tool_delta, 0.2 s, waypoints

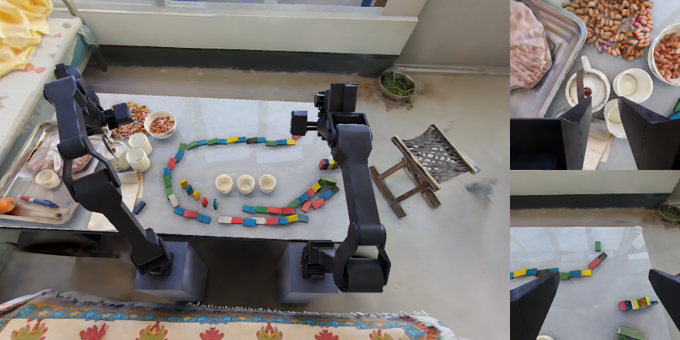R 196 572 495, 1 65 76, 100 0 -2, 86. L -454 675 528, -12 95 29, 92 -1 39, 26. Camera 845, 2 87 50, 100 -2 0

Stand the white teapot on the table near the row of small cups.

R500500500500500500501 L505471495502501493499
